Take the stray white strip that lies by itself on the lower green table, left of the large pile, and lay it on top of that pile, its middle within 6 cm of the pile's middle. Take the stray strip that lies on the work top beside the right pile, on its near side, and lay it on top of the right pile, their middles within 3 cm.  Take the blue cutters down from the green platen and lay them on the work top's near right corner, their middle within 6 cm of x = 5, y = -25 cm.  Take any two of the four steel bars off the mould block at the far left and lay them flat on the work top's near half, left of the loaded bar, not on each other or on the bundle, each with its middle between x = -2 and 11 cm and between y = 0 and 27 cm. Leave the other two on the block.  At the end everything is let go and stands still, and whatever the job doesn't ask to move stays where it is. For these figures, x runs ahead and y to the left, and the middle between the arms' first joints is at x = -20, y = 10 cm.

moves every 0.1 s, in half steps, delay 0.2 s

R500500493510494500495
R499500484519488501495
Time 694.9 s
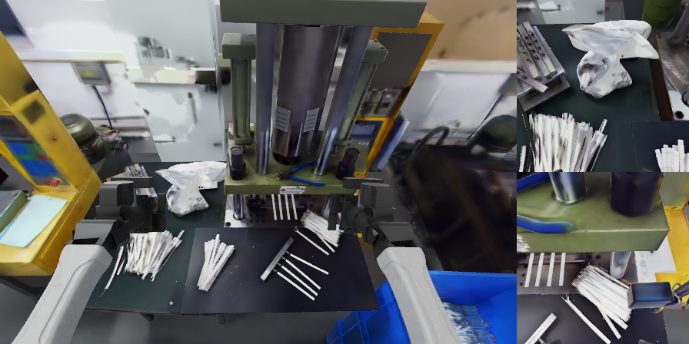C546 R566659352499566575600503499074 L427661350500568574600499501074

R499538474522478501500
R498582469514468501500
R491620469509460501500
R486632468508454503500
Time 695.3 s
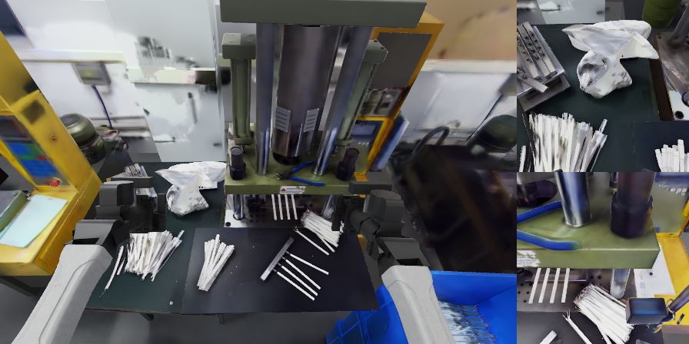C546 R567656352494549587600502505069 L427661350500568574600499501074

R482600470502462504500
R477594471501462506500
R478592476505462506500
R483600473501466508500
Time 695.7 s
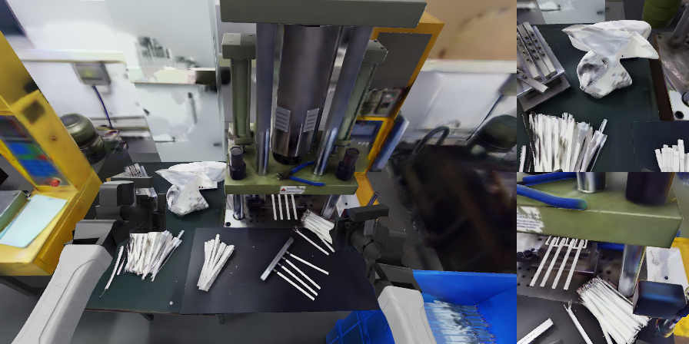C546 R567670350480542588598502522069 L427661350500568574600499501074

R479612468500462510500
R476614468505458514500
R476606465499464514500
R466608465495464516500
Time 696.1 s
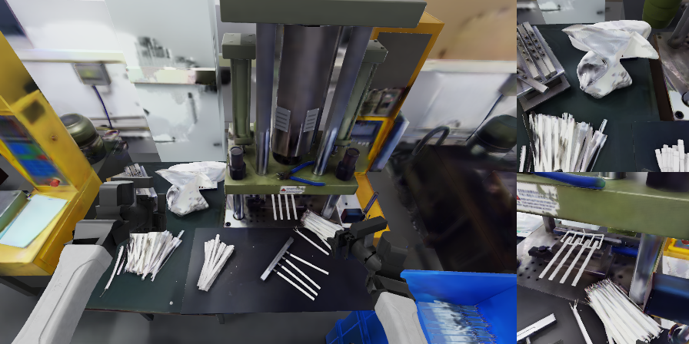C546 R568680350466532589593500535069 L427661350500568574600499501074

R463594476499466514500
R466594475497470515500
R468582469492478514500
R470566476489484512500
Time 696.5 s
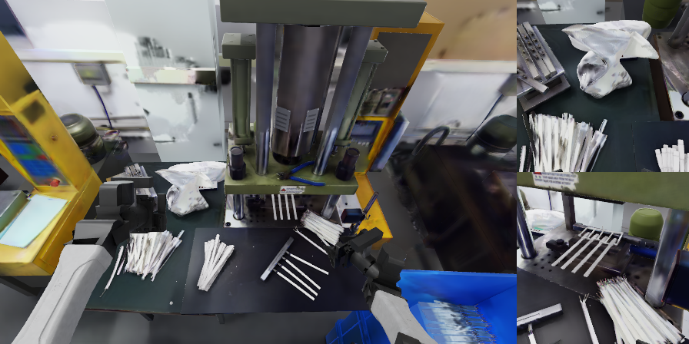C546 R566691350452525584587502549069 L427661350500568574600499501074

R472552484490490507500
R474550488490494507500
R475546490488496506500
R475550484484498508500
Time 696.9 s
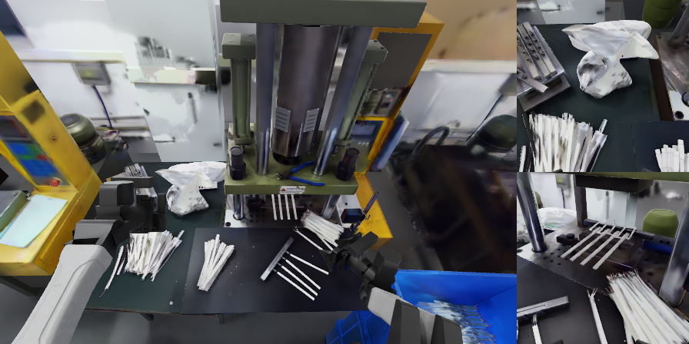C546 R564695352447522582584501554069 L427661350500568574600499501074

R478548486485498507500
R481546489485500507500
R481548489485500507500
R485540487488500506500
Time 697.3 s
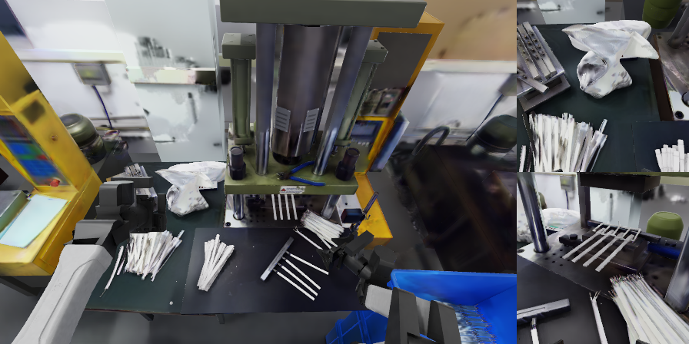C546 R562698353446522581583502555069 L427661350500568574600499501074

R487536483486502505500
R488534482486502505500
R490532480486500505500
R490532480486500505500
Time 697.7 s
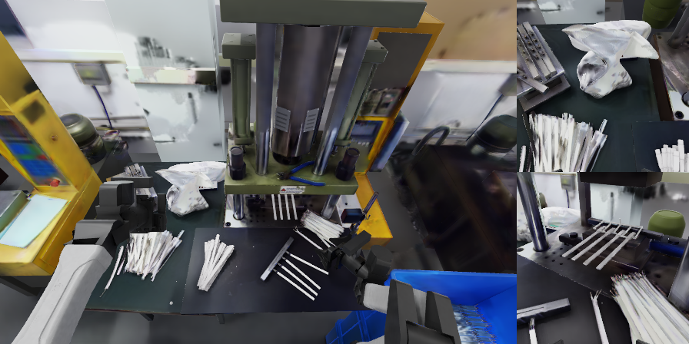C546 R561699354446522581583503555069 L427661350500568574600499501074

R490532480486500505500
R490528480489500505500
R493520485492500504500
R496510492
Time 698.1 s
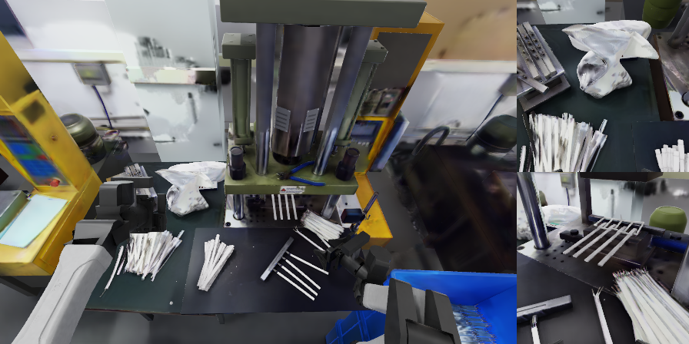C546 R560702352445524580583506555069 L427661350500567574600499501074

hold
hold
hold
hold
